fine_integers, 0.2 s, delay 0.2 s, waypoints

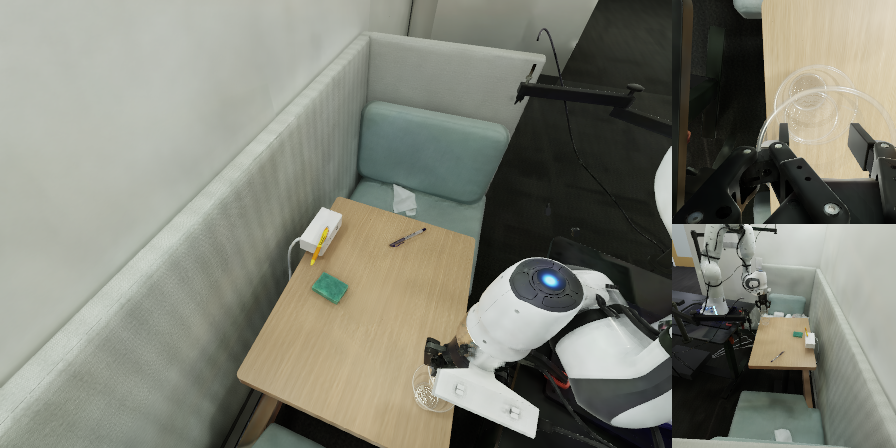R 289 197 143, 0 0 -100, 98 18 0, 53. Camera 393 496 787, 33 -58 -75, -84 -54 5
28883,19739,14309,20062,24149,12,5316

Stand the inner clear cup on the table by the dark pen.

28971,19671,14246,20127,24150,-15,5427
